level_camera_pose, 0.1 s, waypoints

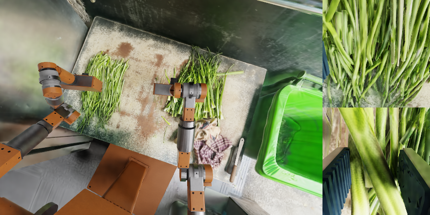R 50 747 157, 1 98 20, 100 1 -9, 31. L -330 734 162, 0 100 0, 100 0 -8, 70. Camera 840, 0 99 10, 100 0 0
R513687289501598520600501491031 L417683290500600500600500492070

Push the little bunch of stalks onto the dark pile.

R524686291502598520599501487027 L418684290500600500600500493070
